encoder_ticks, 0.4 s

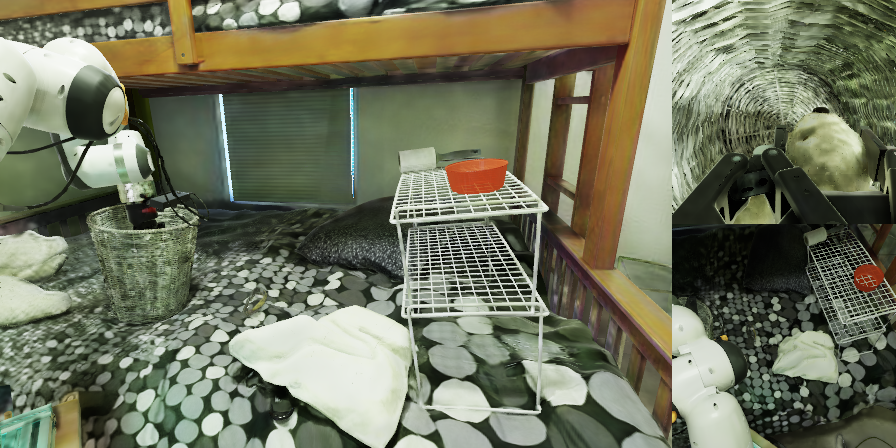R joints 44 44 27 -85 -26 118 -62, 305 618 159, 3 -11 -99, -63 -77 7, 54. Camera 220 -480 544, 50 81 -30, 84 -54 -4
2549,2545,2356,1082,1749,3395,1340,54

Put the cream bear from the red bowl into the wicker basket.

2567,2575,2341,1070,1724,3447,1371,13
